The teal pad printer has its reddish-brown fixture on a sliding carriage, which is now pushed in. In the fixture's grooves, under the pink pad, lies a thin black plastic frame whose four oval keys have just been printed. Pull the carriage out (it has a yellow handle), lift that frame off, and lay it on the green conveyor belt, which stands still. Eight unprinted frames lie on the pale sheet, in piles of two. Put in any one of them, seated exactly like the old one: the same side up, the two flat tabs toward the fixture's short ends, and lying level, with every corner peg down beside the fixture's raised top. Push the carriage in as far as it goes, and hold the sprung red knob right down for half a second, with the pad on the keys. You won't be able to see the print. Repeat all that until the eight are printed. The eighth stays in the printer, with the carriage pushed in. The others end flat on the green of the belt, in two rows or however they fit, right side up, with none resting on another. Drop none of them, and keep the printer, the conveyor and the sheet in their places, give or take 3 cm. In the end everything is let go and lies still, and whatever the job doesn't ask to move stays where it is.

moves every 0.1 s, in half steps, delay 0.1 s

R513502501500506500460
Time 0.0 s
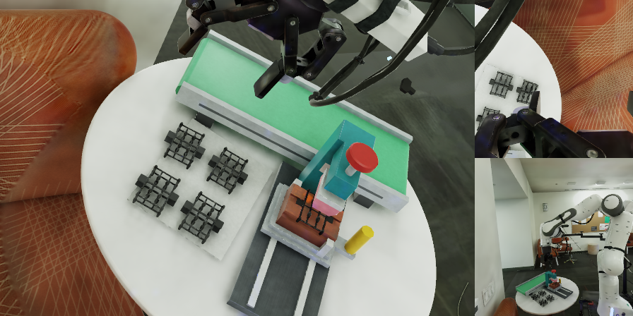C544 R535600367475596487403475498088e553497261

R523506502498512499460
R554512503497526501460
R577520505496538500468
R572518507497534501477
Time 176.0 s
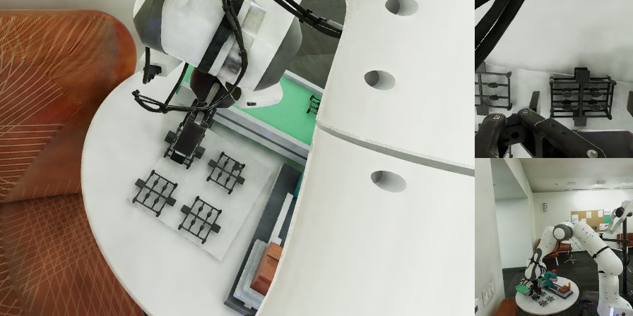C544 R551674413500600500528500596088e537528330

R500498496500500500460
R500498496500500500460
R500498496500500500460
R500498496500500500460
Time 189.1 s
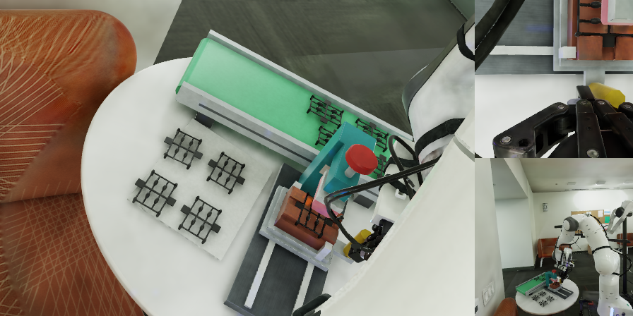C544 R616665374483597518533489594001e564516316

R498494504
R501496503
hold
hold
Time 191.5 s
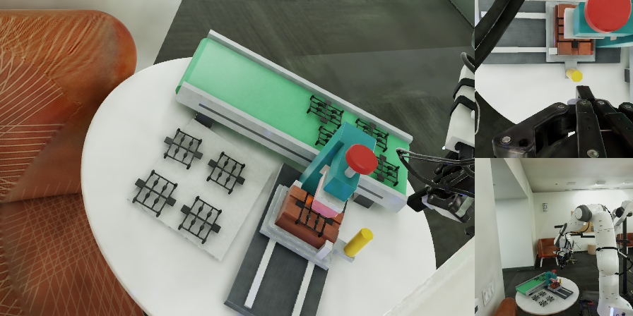C544 R617628374485597517534489593001e559501290

R420446524
R429476524
R427496534
R428506541
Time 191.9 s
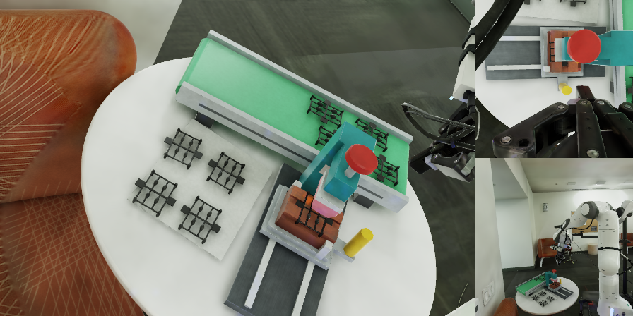C544 R609618379484597518535488593001e557499282

R439508536
R445520536
R451534534
R462548524
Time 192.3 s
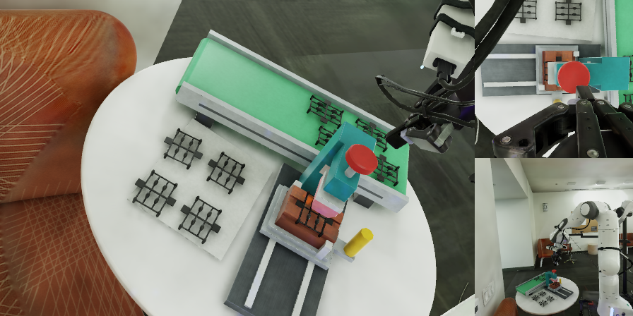C544 R601617386483597518534489593001e556499284

R473560516
R485562508
R491560505
R493558501
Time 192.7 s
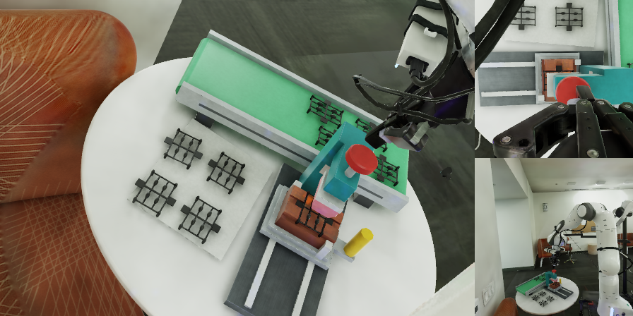C544 R598623388483597516535491593001e555500289

R491554500
R491544500
R490542498
R490538498
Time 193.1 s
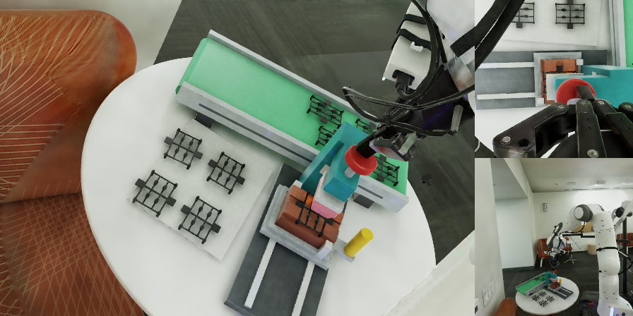C544 R598628389483597516536491593001e555501294

R491540496
R491538496
R490542493
R491544491
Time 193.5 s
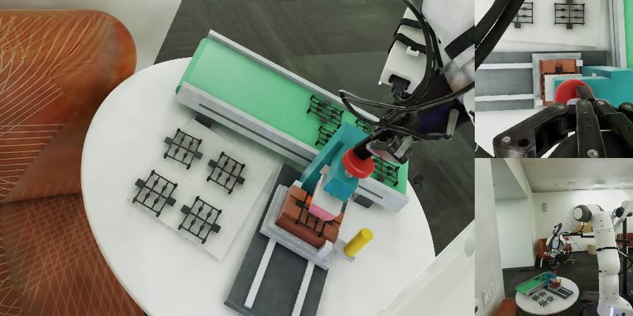C544 R598630389483597516536491593001e555502295

R491540491
R490542489
R490542489
R490540489
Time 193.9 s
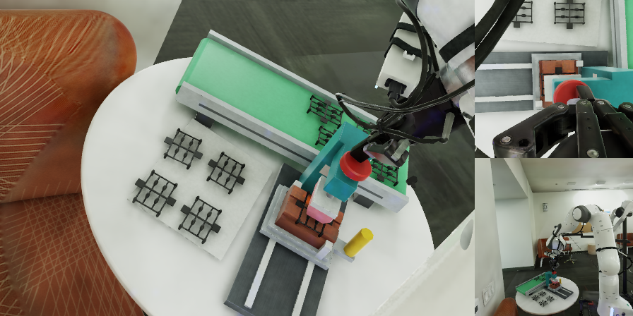C544 R598631389483597517536490593001e555502296

R490536489
R491534487
R491532487
R491530487
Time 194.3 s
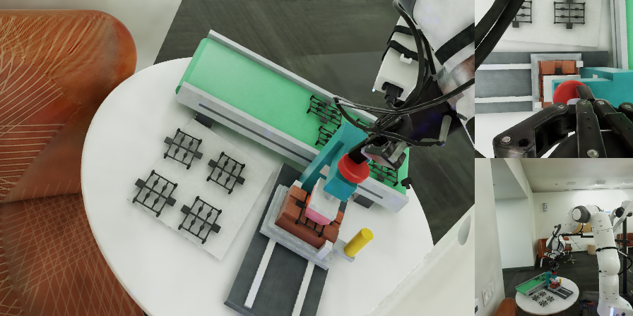C544 R598633389483597517535490593001e555503297

R491524487
R491520487
R491520487
R491520487
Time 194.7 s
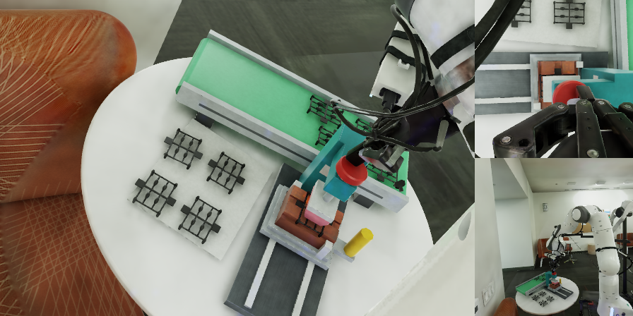C544 R598634389482597518535489593001e555503297

R491520487
R491520487
R491520487
R491520487
R491520487
R491520487
R491520487
R491520487
R491520487
R491520487
R491520487
R491520487
R491520487
R491520487
R491520487
R491520487
R491520487
R491520487
R491508487
R491494487
R491462487
R491428487
R501412487
R510404487
R541424488
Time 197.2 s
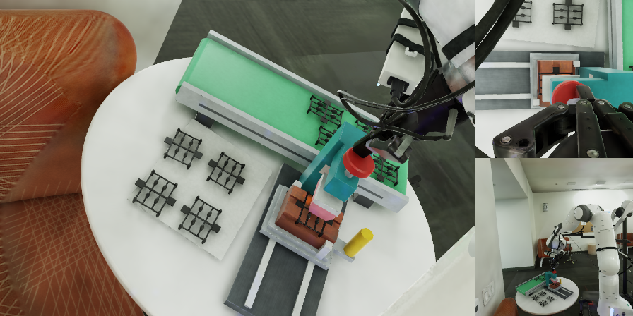C544 R598628390483597518533488594001e555502294

R569444490
R569460490
R580476493
R587488499
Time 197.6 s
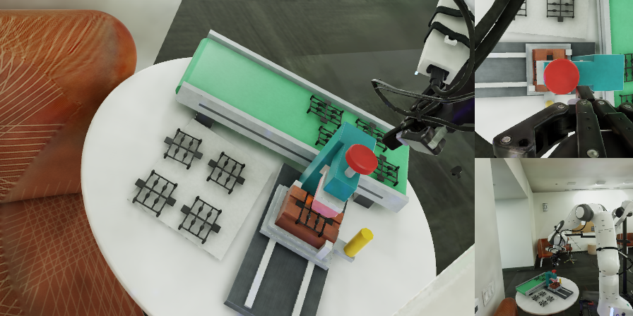C544 R606622389483597519535488593001e556501292

R582494503
R574518506
R565540508
R543562507
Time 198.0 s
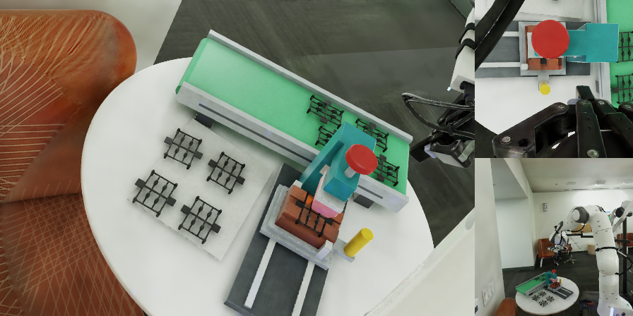C544 R617624389483597518535488593001e559504298

R527576508
R515582511
R511554514
R511552514
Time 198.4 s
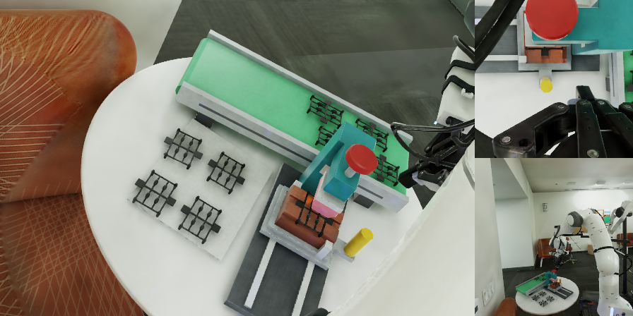C544 R620637388482597516535491593001e560509307

R510554516
R511564514
R512546512
R514552513
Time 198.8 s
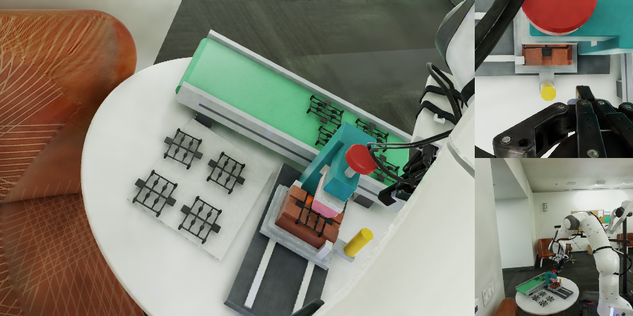C544 R619649388482597516534491593001e562514314

R512556517
R511550519
R511544514
R510536511
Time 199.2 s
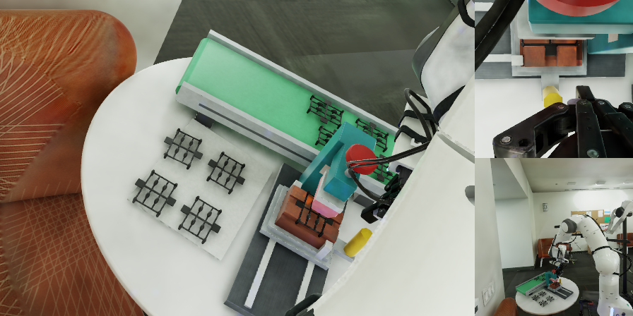C544 R619660388482597515535492593001e564519319

R505516503
R503500495
R497486483
R492478470
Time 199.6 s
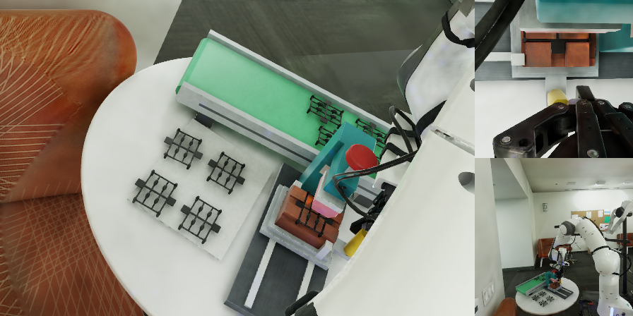C544 R619666386482597515534492594001e565522322

R480476444
R469476419
R467474420
R462474411
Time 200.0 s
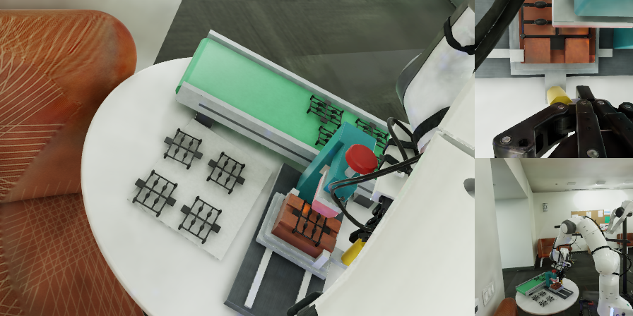C544 R617666380483597516534491593001e564519320

R459474408
R462474416
R459474412
R458474410
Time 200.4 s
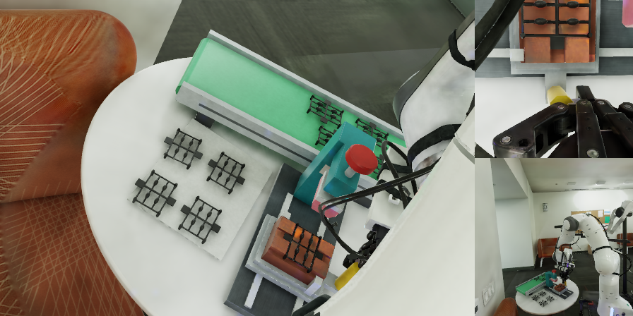C544 R613667369483597515534492593001e564515315

R463474423
R470474437
R478474461
R485474480506500501500
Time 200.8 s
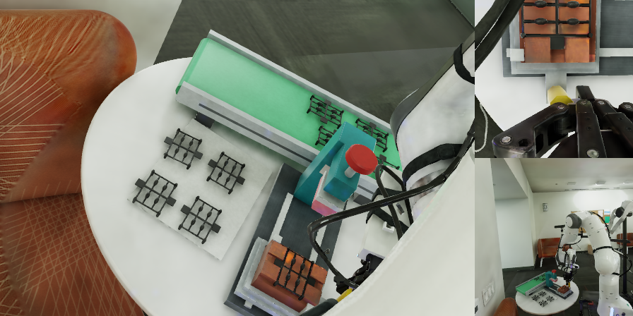C544 R609666358483597515534492594001e563511310

R489476490506500501500
R489478490
R487466494502500501500
R485454499501500498500
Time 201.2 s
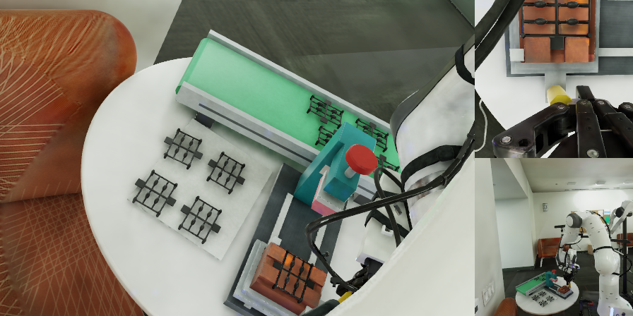C544 R609666358484597516535491593001e563510309

R478432510496500494500
R472412518491500491500
R456418519490502489540
R441430519492504489540
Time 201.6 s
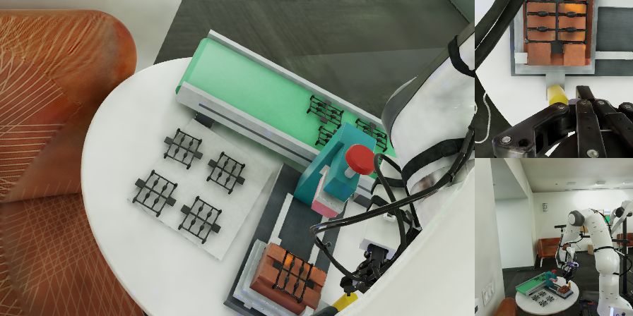C544 R608660359486598511533494594002e560507304

R430452507493506490540
R431472496493506490540
R434484491493504488540
R435492492493504488540
